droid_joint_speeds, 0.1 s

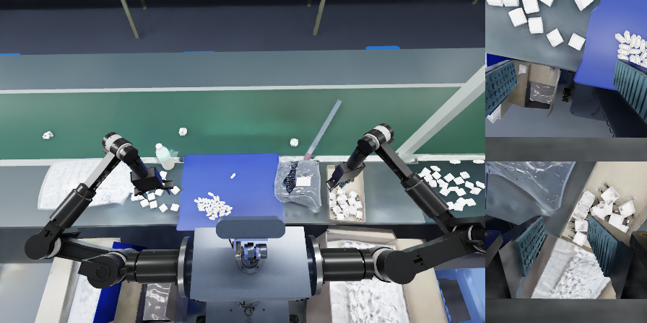R joints 14 18 -107 98 101 16, 351 -385 214, 1 0 -100, 33 -94 0, 43. L joints -18 14 -113 80 -104 129, 325 380 217, 1 1 -100, 22 -98 -1, 84. Camera -124 12 1325, 48 0 -88, -1 -100 -1

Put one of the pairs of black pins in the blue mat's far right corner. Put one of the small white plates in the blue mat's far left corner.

[-0.29, 0.98, 0.65, -0.12, -0.27, -1.19, 0.45, 0.25, 0.89, 0.09, 0.02, 0.32, -1.49, 0.00]
